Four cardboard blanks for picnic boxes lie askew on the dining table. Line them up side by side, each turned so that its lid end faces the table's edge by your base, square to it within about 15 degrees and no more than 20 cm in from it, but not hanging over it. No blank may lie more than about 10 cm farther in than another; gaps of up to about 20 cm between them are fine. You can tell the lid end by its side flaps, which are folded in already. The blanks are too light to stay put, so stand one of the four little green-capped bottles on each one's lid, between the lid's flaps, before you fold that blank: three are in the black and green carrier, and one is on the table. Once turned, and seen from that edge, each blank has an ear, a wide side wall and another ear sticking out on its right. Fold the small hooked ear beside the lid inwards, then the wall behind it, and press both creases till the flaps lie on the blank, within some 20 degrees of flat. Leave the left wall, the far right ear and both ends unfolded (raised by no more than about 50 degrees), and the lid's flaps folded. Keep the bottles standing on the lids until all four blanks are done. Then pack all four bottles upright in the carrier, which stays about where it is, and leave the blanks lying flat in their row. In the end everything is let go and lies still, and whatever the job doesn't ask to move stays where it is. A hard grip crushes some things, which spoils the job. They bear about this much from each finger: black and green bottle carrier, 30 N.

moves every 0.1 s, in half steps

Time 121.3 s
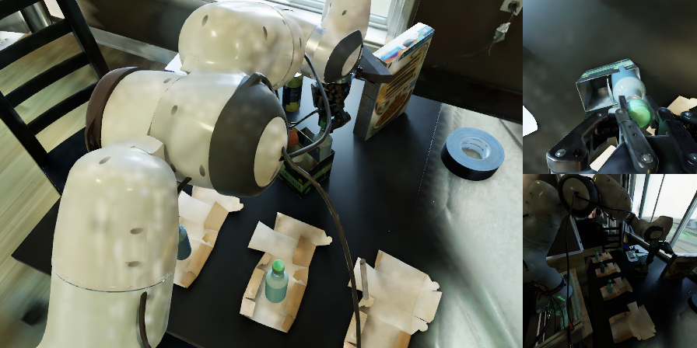C555 R538689418499600500542500409026e481583322

R494372486
R493376487
R494380486
R496382487499506499490
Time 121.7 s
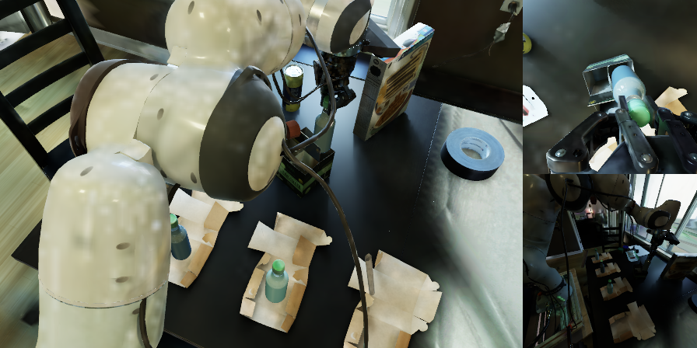C555 R538673418499600500542500409026e480578318

R518396473499506499490
R538408462500506497490
R557424427500510497490
R567432397500514497490
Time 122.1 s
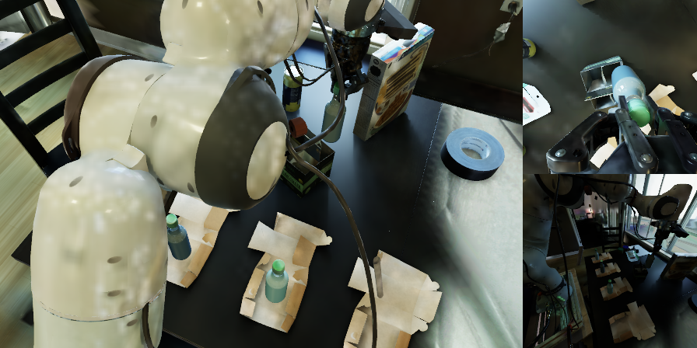C555 R543661414499600500539501408026e480574313

R553456354499522499490
R533476323499530499490
R513500306500536500490
R502516303501542499490
